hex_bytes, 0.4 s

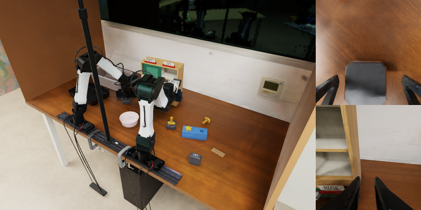R 122 718 1186, 44 14 89, 90 -1 -44, 24. L -224 869 1332, -8 86 51, 98 -3 20, 92. Camera 901, 0 57 82, 100 1 0

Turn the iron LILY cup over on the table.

800800800800800800BDA7FB7F686D80A7F37FA000
